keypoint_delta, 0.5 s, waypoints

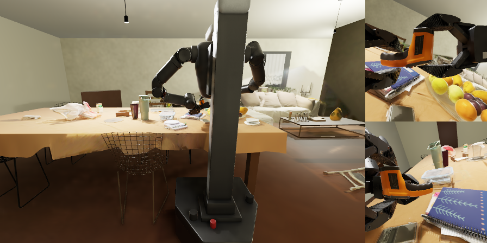R 174 190 1455, -88 43 -21, 46 88 -12, 73. L 139 238 1481, 20 10 98, 37 92 -17, 37. Camera 355, 0 24 97, 100 0 0

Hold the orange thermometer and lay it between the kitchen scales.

R500499500519539494481465504 L500499500505512498496491502
